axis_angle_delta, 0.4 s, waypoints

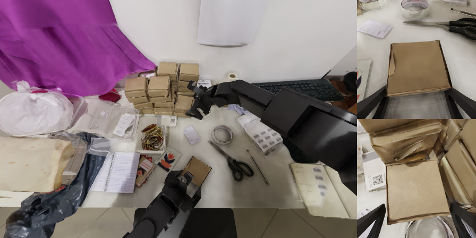R 633 -30 53, 24 63 -74, 93 -36 0, 95. L 327 -13 18, 62 -53 -58, -65 -76 0, 80. Base. Camera 219 22 624, 52 1 -86, 0 -100 -1

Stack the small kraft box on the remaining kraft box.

right position: -0.2 -0.3 0.6; rotation: -0.29 -0.57 0.77 0.9; gripper: 9.7
left position: 1.0 0.6 1.9; rotation: 0.31 0.09 0.95 5.4; gripper: 7.8
base: 0.0 0.0 0.0
